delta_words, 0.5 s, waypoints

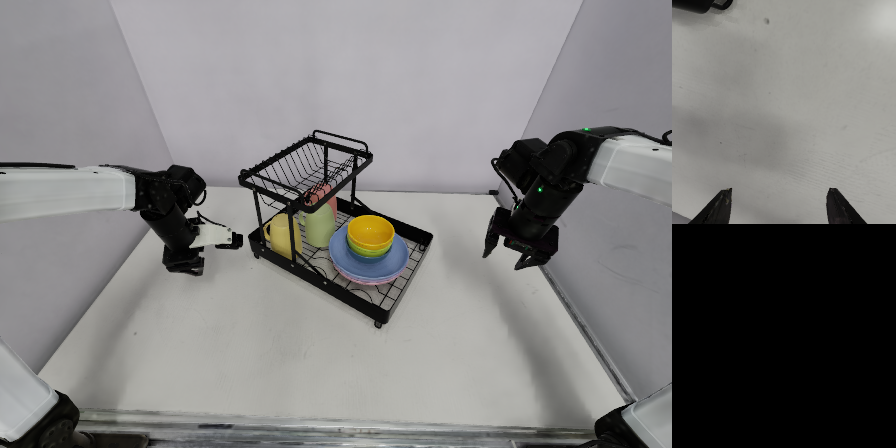R 331 418 386, 0 99 12, -88 -6 47, 58. L -304 498 445, -1 97 25, 20 24 -95, 59. Camera 591, 1 66 76, 100 -1 0

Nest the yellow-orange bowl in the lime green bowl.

R right 1 down 2 near 2 tipnear 1 close 1 L right 0 cw 1 open 1
